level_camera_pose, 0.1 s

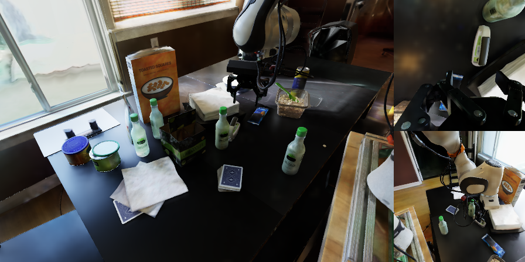R 167 386 690, -2 100 -2, -94 -1 33, 73. Camera 517, -2 59 80, 100 4 0
R542597422498600498406499533073

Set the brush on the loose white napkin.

R537599421500600500406500535073
